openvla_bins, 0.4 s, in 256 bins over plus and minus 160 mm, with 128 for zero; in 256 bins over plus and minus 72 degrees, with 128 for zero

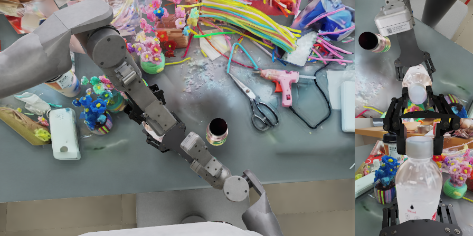R -56 13 817, -75 -61 26, 65 -75 13, 61. L -55 -8 721, 27 47 84, -77 63 -10, 32. Camera 912, -6 -22 -97

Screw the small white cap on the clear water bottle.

129 127 128 128 128 129 70 129 128 128 129 135 156 94
